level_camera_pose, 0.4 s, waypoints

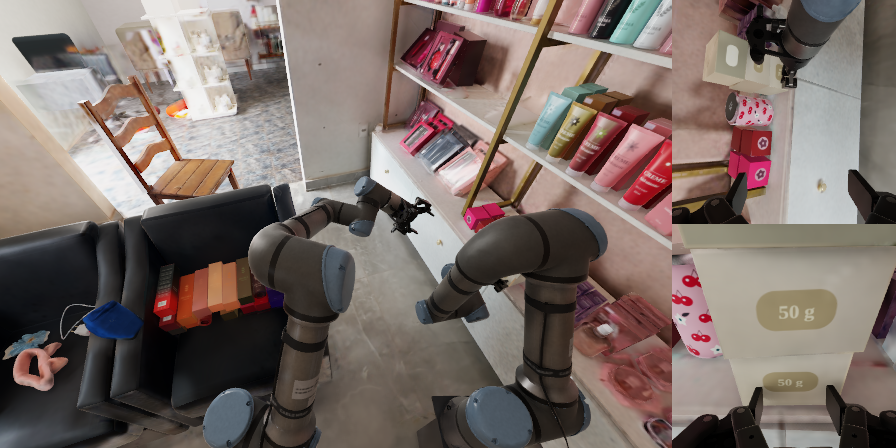R 622 919 585, 83 49 27, 31 0 -95, 59. L 318 738 705, 79 61 0, -59 76 -26, 88. Camera 945, -2 72 70, 100 3 0
R655730396583549527531500405059 L580685426579561500441576474088

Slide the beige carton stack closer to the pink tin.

R670727401584549525529500404059 L580685426579561500441577474088
